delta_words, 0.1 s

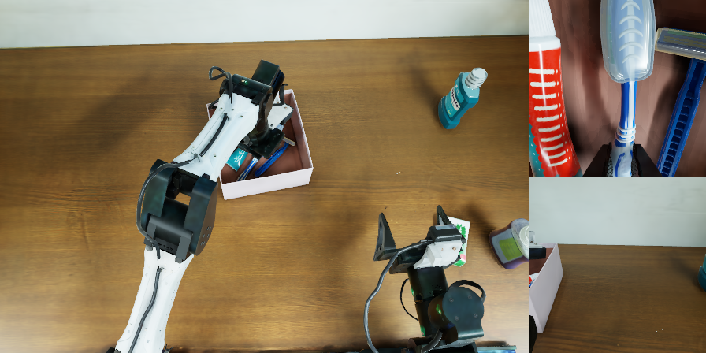R 260 731 217, -10 8 99, 99 0 10, 98. L 0 887 414, 10 99 4, 82 -6 -57, 12. Camera 907, 1 93 37, 100 -1 0

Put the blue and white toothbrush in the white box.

R right 0 tipaway 0 L up 3 away 3 tipaway 0 close 12
